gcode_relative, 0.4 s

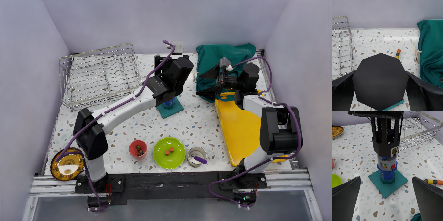R 363 -131 222, 21 98 0, 98 -21 -1, 85. L 399 -5 288, 95 4 -30, 3 -100 -4, 73. Camera -178 23 961, 49 -1 -87, -3 -100 0

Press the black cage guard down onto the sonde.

T1 G91 G1 X0.0 Y0.0 Z0.0 A0.0 B0.0 C0.0 S86.0
T2 G91 G1 X-0.6 Y1.0 Z-9.6 A0.5 B0.8 C0.0 S32.0
